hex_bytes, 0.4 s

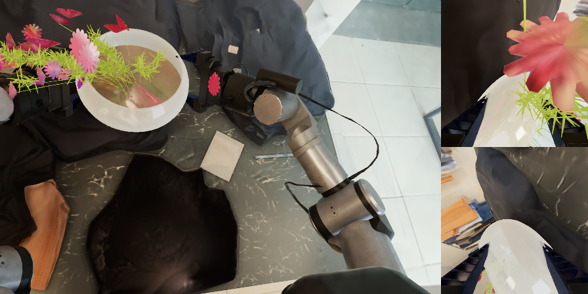R 109 726 513, -67 51 54, 13 79 -59, 89. L -116 726 469, 44 51 74, -9 -79 60, 87. Camera 851, 27 88 39, 96 -29 0

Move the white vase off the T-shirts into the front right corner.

7F27EF7FE80A8008022CE7F08147FF7F07F67FD2ED
